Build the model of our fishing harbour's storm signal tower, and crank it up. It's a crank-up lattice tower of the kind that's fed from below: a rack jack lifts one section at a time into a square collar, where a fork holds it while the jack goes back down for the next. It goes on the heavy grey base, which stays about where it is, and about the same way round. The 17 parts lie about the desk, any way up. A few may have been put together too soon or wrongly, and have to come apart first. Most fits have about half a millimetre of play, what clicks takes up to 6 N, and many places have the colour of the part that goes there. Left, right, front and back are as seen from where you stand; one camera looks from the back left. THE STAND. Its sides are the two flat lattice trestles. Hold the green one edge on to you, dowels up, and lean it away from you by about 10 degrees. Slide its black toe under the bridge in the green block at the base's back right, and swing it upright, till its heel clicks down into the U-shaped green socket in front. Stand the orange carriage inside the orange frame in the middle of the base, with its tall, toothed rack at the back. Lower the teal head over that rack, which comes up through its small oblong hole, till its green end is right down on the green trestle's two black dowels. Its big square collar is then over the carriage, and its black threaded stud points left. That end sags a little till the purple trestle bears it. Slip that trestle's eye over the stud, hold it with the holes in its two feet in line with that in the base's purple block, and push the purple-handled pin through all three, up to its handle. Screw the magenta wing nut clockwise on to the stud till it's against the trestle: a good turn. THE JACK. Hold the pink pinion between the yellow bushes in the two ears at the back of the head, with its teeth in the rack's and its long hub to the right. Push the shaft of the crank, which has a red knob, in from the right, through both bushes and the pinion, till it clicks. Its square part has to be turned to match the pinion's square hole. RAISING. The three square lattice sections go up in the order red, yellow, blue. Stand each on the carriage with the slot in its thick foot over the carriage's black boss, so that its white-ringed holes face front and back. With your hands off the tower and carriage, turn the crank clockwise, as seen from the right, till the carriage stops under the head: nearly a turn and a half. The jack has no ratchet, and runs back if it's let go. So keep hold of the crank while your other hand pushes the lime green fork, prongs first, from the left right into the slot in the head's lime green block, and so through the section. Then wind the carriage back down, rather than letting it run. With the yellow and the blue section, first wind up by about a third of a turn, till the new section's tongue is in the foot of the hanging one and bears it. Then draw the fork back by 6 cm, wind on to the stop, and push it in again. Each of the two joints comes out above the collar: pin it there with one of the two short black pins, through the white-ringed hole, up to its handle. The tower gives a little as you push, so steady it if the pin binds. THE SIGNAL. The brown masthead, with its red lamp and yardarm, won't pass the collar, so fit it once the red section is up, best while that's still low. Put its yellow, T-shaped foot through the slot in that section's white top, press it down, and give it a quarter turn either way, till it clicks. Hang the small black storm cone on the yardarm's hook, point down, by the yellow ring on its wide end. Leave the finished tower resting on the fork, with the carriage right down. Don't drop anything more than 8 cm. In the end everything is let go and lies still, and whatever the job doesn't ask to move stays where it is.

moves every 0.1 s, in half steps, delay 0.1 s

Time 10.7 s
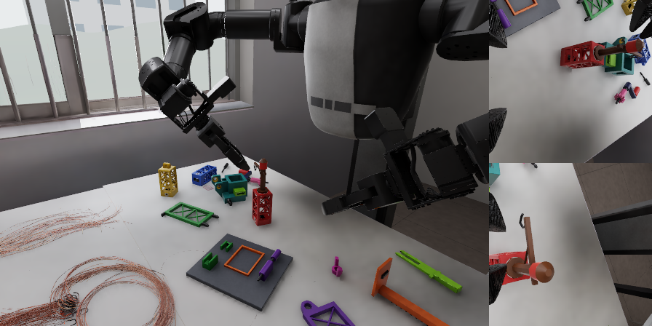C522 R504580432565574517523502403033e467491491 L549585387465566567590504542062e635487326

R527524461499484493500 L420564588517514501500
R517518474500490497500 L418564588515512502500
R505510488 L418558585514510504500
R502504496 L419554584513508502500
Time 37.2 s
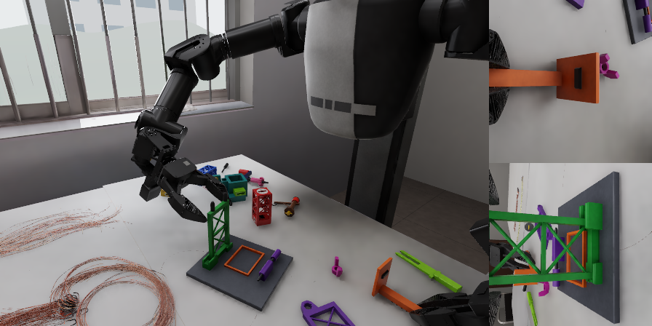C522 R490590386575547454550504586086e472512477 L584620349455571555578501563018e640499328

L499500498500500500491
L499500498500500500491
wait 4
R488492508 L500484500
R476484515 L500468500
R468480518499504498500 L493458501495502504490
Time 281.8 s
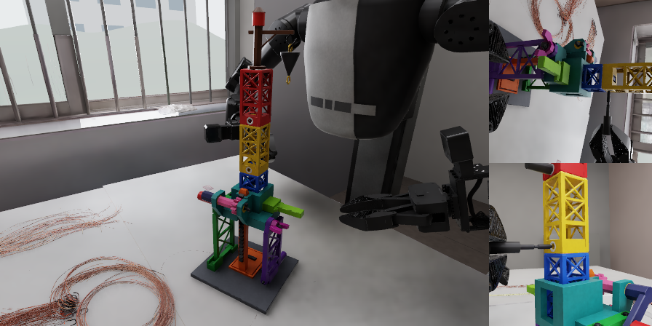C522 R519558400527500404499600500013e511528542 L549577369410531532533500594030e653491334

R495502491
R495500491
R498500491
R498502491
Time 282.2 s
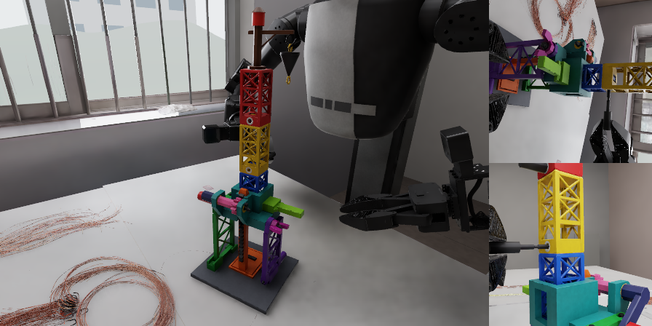C522 R518558399527500404499600500013e510529541 L549577369410531532533500594030e653491334

R496502493
R496502493
R496502493
R496500493
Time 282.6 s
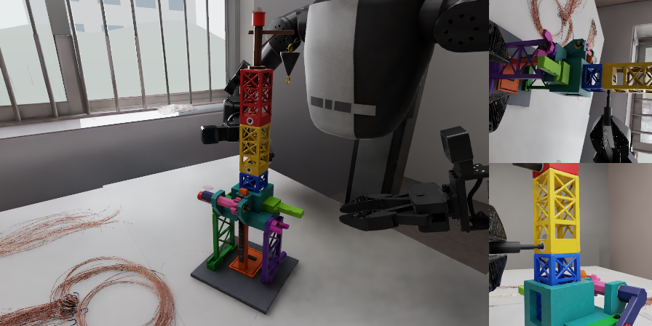C522 R517558397527500404499600500013e510531539 L549577369410531532533500594030e653491334

R495500491
R496502490
R498502491
R496502493
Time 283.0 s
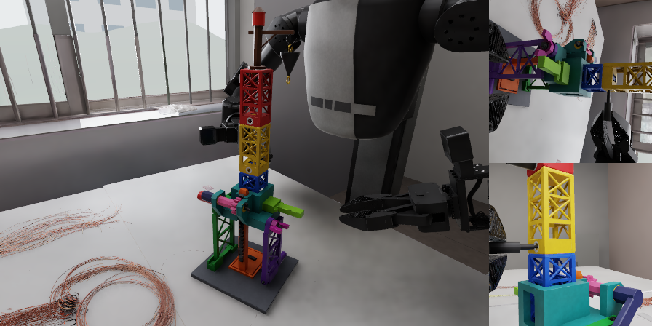C522 R516558395527500404499600500013e510532538 L549577369410531532533500594030e653491334

R496502493
R495502491
R496502493
R495502491
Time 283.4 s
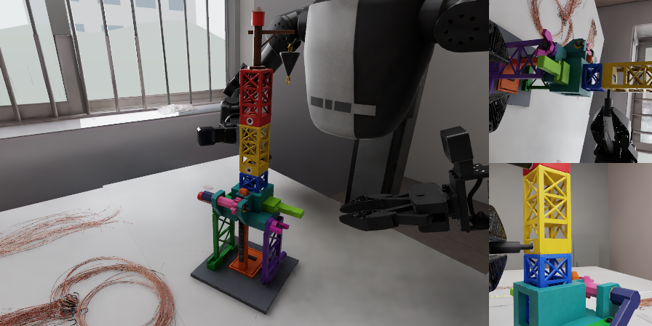C522 R515558394527500404499600500013e510533536 L549577369410531532533500594030e653491334

R498502491
R496502493
R496502493
R495502491
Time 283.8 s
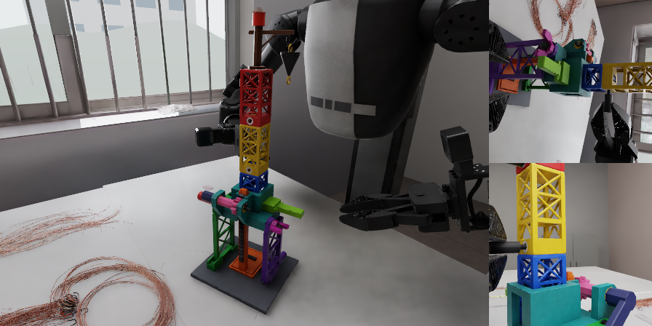C522 R514558392527500404499600500013e509534535 L549577369410531532533500594030e653491334

R495502491
R496502493
R496502493
R499502496
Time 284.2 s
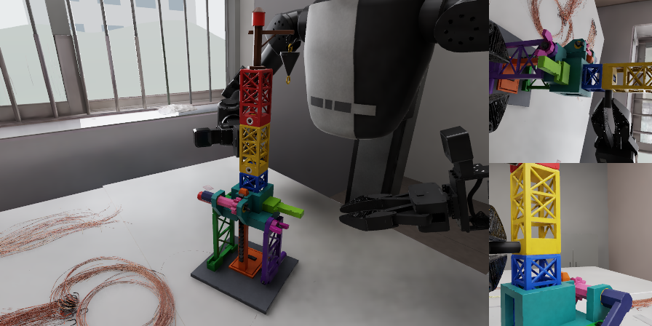C522 R513558391527500404499600500013e509536534 L549577369410531532533500594030e653491334

hold
hold
hold
R500502500502500499514
R501502502500500500514
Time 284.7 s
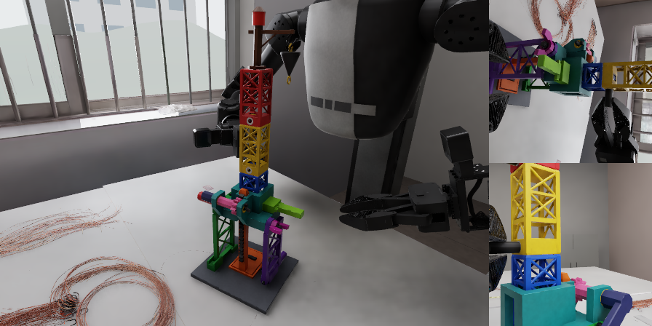C522 R513558390527500404499600500013e509536533 L549577369410531532533500594030e653491334

R501502502500500500512
R501500502499500498506
R499500517
R495500531
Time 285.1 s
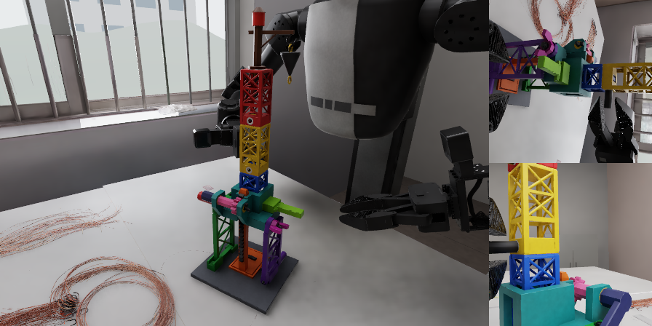C522 R513558391527500404500600500025e509535534 L549577369410531532533500594030e653491334

R489500539
R489498539
R485506537499494520500
R481512536495490536500
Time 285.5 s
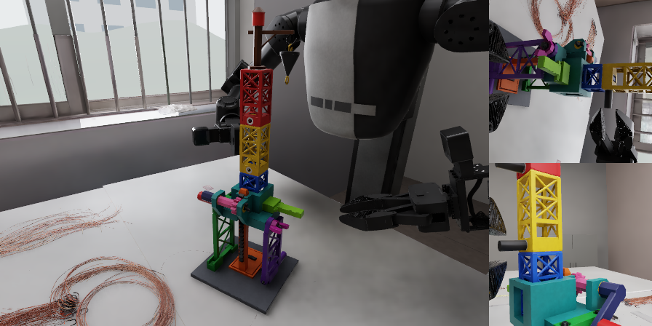C522 R511559398528500404497600500025e507530538 L549577369410531532533500594030e653491334

R462524541492486555500
R453534549491484566500
R440538553492480570500
R440540555492476570500
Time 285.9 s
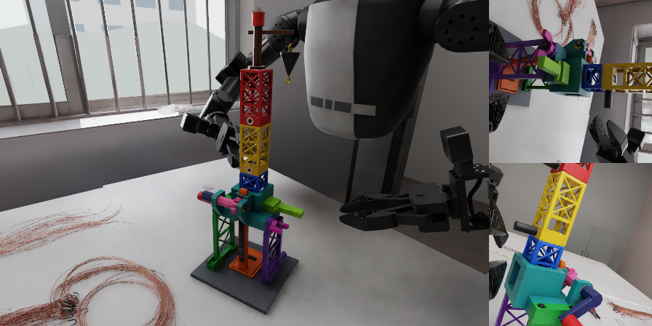C522 R505564406535507407463593493025e503524540 L549577369410531532533500594030e653491334

R437538552493476568500e486480502
R440536550496476562500e490484504
R449526542498480552500
R458520534498484544500
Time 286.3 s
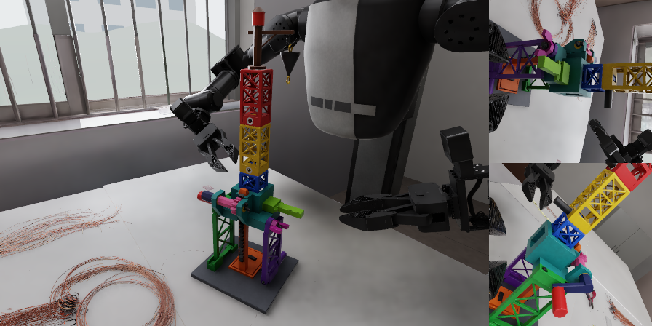C522 R492573418546524414424561477025e499519541 L549577369410531532533500594030e653491334

R470514523499488530500
R479510516501492520500
R488504508501496510500
R497500503
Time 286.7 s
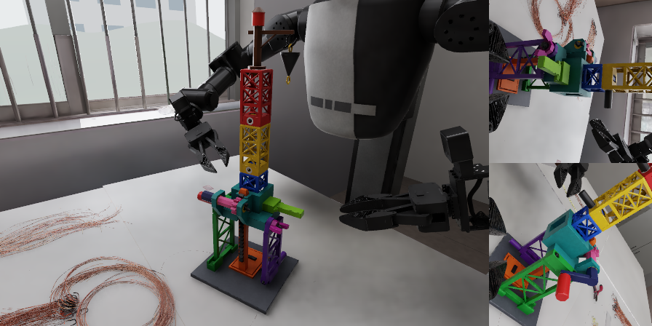C522 R487576423546533418415545471025e498516541 L549577369410531532533500594030e653491334

hold
hold
hold
hold
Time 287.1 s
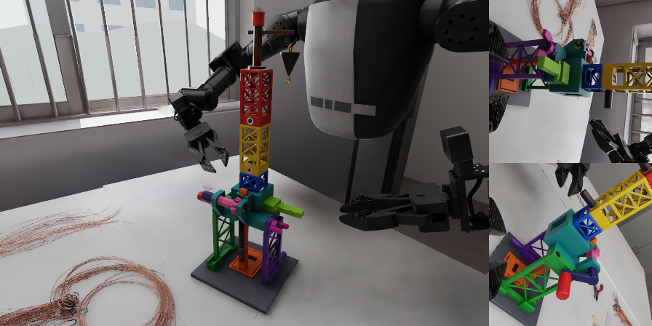C522 R487577423546534418415544471025e498516541 L549577369410531532533500594030e653491334

hold
hold
hold
hold
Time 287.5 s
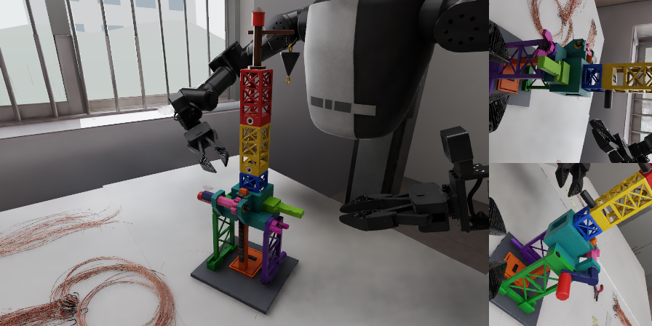C522 R487576423546534418415544471025e498516541 L549577369410531532533500594030e653491334

hold
hold
hold
hold
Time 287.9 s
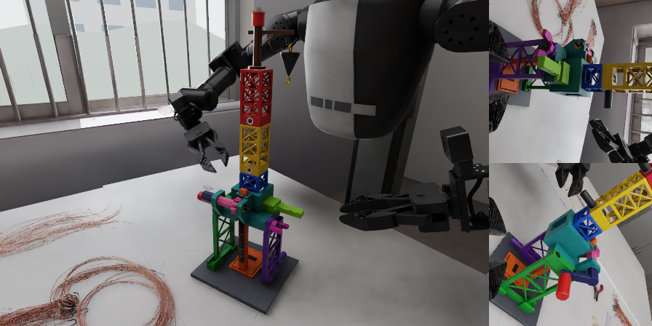C522 R487576423546534418415544471025e498516541 L549577369410531532533500594030e653491334

done
